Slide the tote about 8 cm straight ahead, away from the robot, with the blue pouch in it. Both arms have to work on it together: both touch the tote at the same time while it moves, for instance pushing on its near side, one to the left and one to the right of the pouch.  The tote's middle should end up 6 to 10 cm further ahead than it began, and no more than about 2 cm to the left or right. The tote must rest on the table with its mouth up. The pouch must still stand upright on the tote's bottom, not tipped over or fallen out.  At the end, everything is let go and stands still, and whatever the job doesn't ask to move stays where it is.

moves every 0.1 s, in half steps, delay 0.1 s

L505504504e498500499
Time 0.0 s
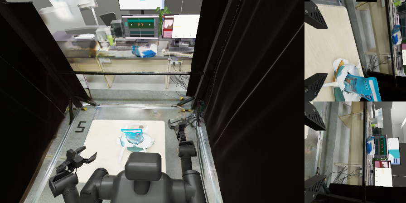C551 R549764414487529595599502513108e556757267 L377765343533557575591502458108e405745230

L521514514498502501500e494496498
L546528527495504503500e489492495
L571542536493506504500e483488493
L594556534489508503500e481486493
L615564525486510505500e480484490
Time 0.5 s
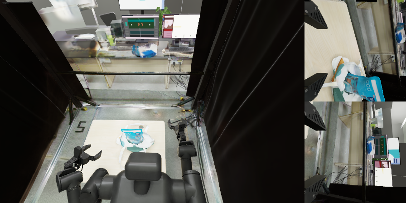C551 R549764414487529595599502513108e556757267 L386772350532561573590503457108e403744229

L631570513486510505500e478482488
L642572495486512505500e479478486
L646570476486512505500e481478486
L642562460486510505500e483478485
L633554445485510502500e483478487
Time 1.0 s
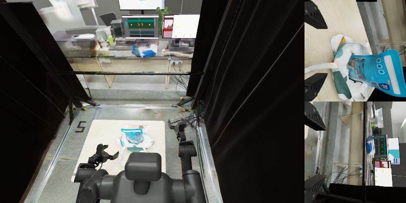C551 R549764414487529595599502513108e556757267 L417789351533570563588503452108e398739227

L618542439487510503500e485480488
L597532441489508501500e489482489
L571520451492506500500e490486491
L544512467494504500500e493490494
L519504484e497496497
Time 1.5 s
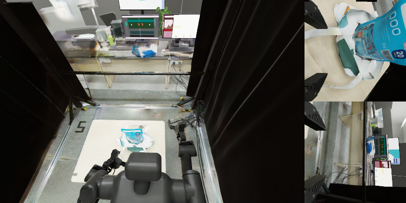C551 R549764414487529595599502513108e556757267 L440797339534576555585500447108e395735224

L505502495
hold
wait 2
R483500495498496499500e506498500
R436506483492486498500e527496499
R378518454483472495500e552490500
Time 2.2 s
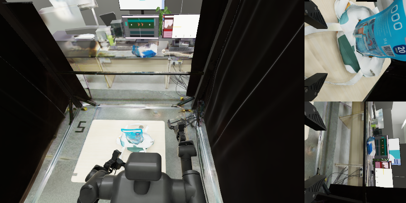C551 R546764413485530594599502515108e558757267 L442798337534577554584500446108e395735224

R329544412474458489500e573482499
R309574357466446480500e586474497
R321608300457440474500e590468496
R360620263455440469500e586464497
R411614256457444468500e575462498
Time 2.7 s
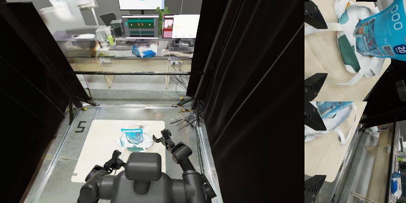C551 R505782380458559568585500553108e576752267 L442798337534577554584500446108e395735224

R455590286465454470500e559466497
R485554359479472480500e536478497
R497518443494488492500e517490498
R501502488
hold
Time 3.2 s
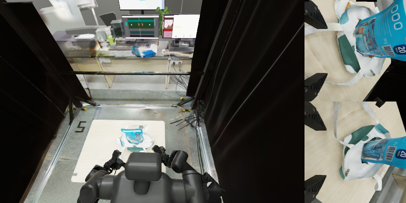C551 R497798344455579542568500574108e586746266 L442798337534577554584500446108e395735224

hold
hold
hold
R490506506500500500460 L503506505500500500460
R484512512500500500460 L507514512500500500460
R484512514500500500460 L506512514502500501460
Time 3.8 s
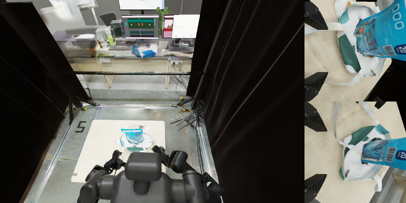C551 R496798344455579542567500574098e586746267 L442799338534577554584500446097e395735224

R484512514499500502460 L507514512502500501460
R481516516499500502460 L507518512501500498460
R486514515500500500460 L505514512501500498460
R486516513500500500460 L505514512500500500460
R486518515500500500463 L508518510500500500465
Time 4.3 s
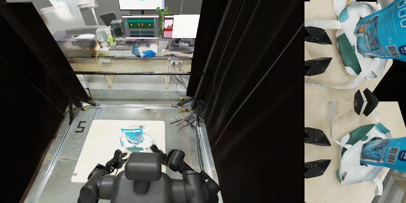C551 R492802347455579541567500574031e583748270 L443803340534577554585500447030e395738227

R489518511500500500475 L504516509500500500477
R490518514500500500489 L501516511500500500491
R490522514 L503518513
R492518512 L503516511
R495516517 L502512515
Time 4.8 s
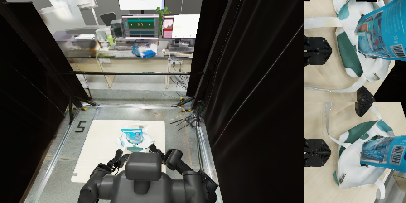C551 R490807350455579541567500574000e581749272 L444808342534577554584500447000e396741230

R498516524 L502510523
R498512522 L501506521
R500504523 L502502521
R498500529 L501500527
R500498529 L503496528
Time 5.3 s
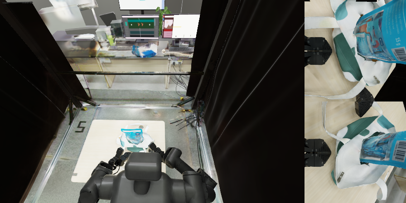C551 R489810354455579541567500574000e580749275 L444810346534577554585500447000e396743234

R500498529 L503496528
R502498532 L504496530
R500498529 L503496528
R500498531 L502496530
R500498531 L504498530
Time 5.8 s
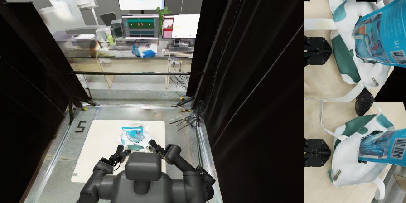C551 R490810360455579541567500574000e578749280 L445810353534577554585500447000e397747240

R500498529 L502496530
R501498527 L503496526
R499498527 L504496524
R499496527 L504496524
R498496522 L502496521
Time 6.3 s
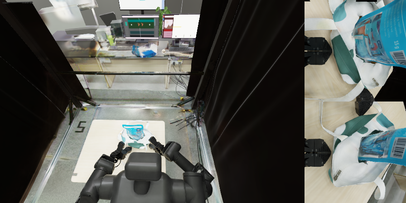C551 R490810366455579541567500574000e577749284 L445810358534577554585500447000e397750245

R499498518 L501496519
R499498518 L502496517
R500498516 L502496515
R500498516 L504498516
R498498514 L503498513
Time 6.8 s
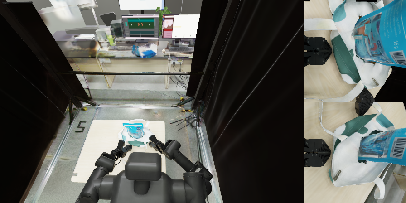C551 R490810370455579541567500574000e576749286 L445810362534577554585500447000e397751249

R498498514 L503496513
R499498512 L501496511
R499498512 L503496511
R499498512 L503498511
R499498512 L503498511
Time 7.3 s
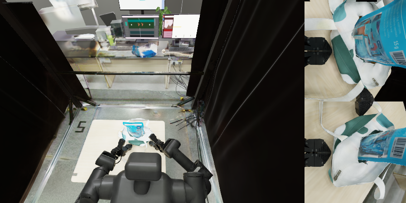C551 R490810372455579541567500574000e576748288 L445810364534577554585500447000e397752252

R498498514 L501496511
R498498514 L501496511
R498498514 L503496513
R499498512 L503498511
R499498512 L503496511
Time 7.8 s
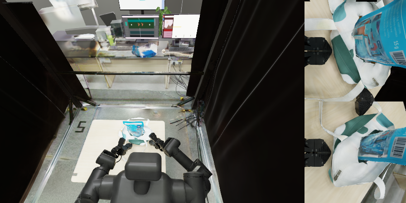C551 R490810374455579541567500574000e575748289 L445810367534577554585500447000e398753254

R499498510 L501496511
R498496508 L502496507
R498498506 L501498504
R497498503
R497498503 L501498502
R497498503 L503496503
L503496503
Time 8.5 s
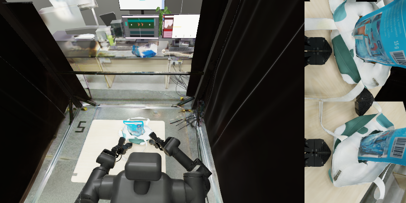C551 R490810376455579541567500574000e575748290 L445810368534577554585500447000e398753255

hold
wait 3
R501494490 L499494489
R501492480 L498490479
R505476472 L491478471
R514466471 L488466468
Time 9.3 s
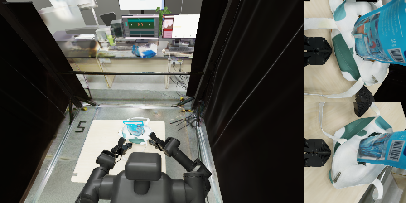C551 R490808374454579541567500574000e575748289 L446808366534577554584500446000e397753253

R519444474500500500540 L486444469500500500540
R524434473500500500540 L484432469500500500540
R526426480502502501540 L480426474502500501540
R526426482502502501540 L480426476502500501540
R521440485500500500540 L482440481501500502540
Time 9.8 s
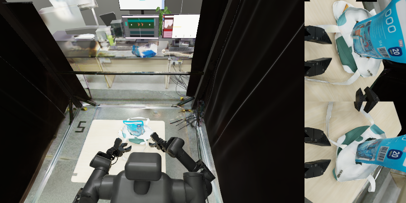C551 R494793367454579541567500574042e578748286 L442793358535577554584499446043e395750248

R513452489500500500540e509492511 L487452486501500502540
R507474496500500500540e512492509 L494476492500500500540
R510492503502500499534 L496492499500500500533
R506502500501500498522 L496500499500500500521
R503502497501500498511 L496500499500500500510
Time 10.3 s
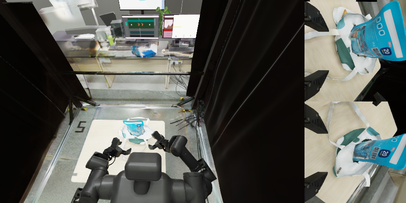C551 R496785366454578542568500574101e579747287 L441785356535576554584500446102e393749248

R503502497
R501502496
R501502496
hold
hold
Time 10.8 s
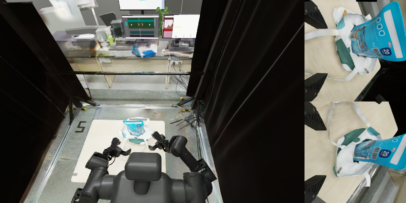C551 R496785366455579542567500574108e579747287 L440785356535576554584500446108e393749248

hold
hold
hold
hold
hold
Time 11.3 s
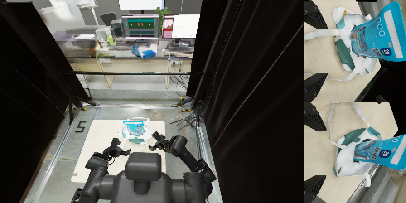C551 R496785366455579542567500574108e579747287 L440785356535576554584500446108e393749248

hold
hold
hold
hold
hold
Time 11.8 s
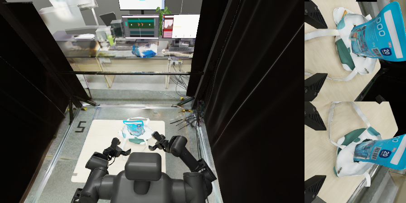C551 R497785366455579542567500574108e579747287 L440785356535576554584500446108e393749248

hold
hold
hold
hold
hold
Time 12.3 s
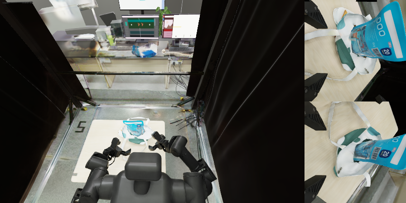C551 R497785366455579542567500574108e579747287 L440785356535576554584500446108e393749248

done
